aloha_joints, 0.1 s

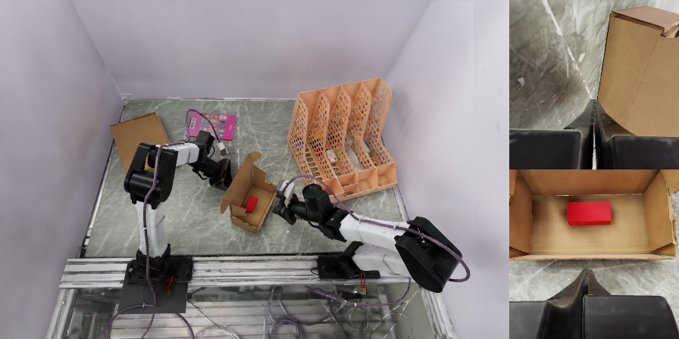R joints 43 67 14 22 -18 -10, 189 -69 53, 40 78 -48, 89 -46 -1, 0. L joints -17 116 68 -34 50 -6, 279 76 30, -14 -77 -62, -19 -60 78, 0. Camera -183 45 949, 51 -5 -86, -2 -100 4
[-0.300, 2.032, 1.188, -0.590, 0.873, -0.103, 0.00, 0.744, 1.162, 0.249, 0.380, -0.314, -0.168, 0.00]

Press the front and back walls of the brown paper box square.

[-0.327, 2.048, 1.183, -0.634, 0.878, -0.121, 0.00, 0.744, 1.162, 0.249, 0.380, -0.314, -0.168, 0.00]
